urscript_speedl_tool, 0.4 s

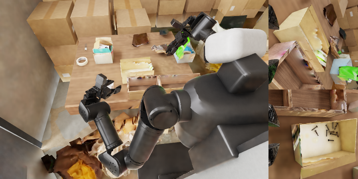R 240 648 839, -50 86 -1, -2 0 100, 30. L -118 722 611, 48 41 77, 82 11 -56, 54. Camera 1687, 0 79 62, 100 0 0

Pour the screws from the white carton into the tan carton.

speedl(in_tool([0.001, 0.000, 0.001, 0.00, 0.00, 0.00]), a=5) # right
rq_move(171) # right
speedl(in_tool([-0.238, -0.112, -0.045, 0.45, 0.42, -0.38]), a=5) # left
rq_move(61) # left
